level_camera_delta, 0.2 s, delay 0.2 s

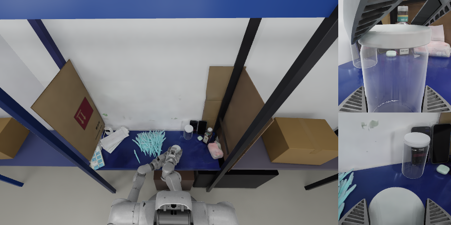R 45 1205 584, 21 60 78, 97 0 -26, 87. L 43 1306 582, 80 27 54, 56 0 -83, 89. Camera 1358, -1 77 63, 100 1 0

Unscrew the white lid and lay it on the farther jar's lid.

R499501499500500500490 L502498500501500499492
